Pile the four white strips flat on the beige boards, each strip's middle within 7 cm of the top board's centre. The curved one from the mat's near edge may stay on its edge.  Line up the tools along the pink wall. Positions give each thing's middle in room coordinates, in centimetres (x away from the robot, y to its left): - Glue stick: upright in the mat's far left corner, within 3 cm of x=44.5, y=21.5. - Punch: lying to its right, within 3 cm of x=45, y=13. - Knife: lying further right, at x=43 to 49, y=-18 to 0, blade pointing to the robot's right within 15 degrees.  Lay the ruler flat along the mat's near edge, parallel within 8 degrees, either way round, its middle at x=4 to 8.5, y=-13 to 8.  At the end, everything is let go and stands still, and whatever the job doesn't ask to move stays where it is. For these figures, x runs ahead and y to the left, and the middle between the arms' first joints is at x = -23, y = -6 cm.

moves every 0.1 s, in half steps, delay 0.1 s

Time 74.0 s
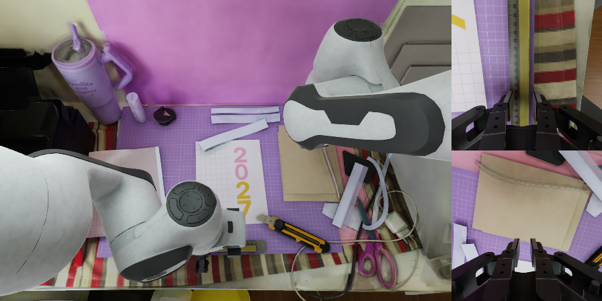C562 R553662344500600500524500403016e577534248 L491687284500600500502500400027e439532245

hold
hold
hold
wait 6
R451510508500494500536 L496468503
R401522515500486500536 L493438506500502500500
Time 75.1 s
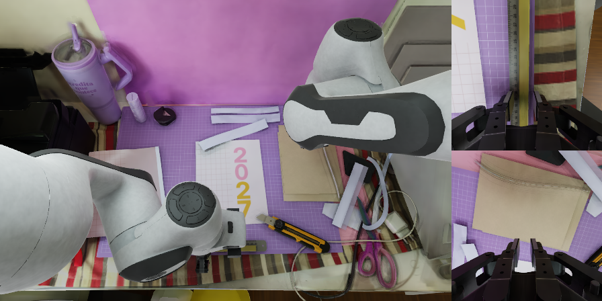C562 R552662344500600500524500403017e576534249 L492687284501600500503500400027e439532244

R355532522498480500533 L461416529500512502540
R329542532498476500524 L417408550504524507540
R325550543496476501515 L376412571504532509540
R330554548496476501506 L359420577504538509540
R337556553496478501500 L357426577502540508537
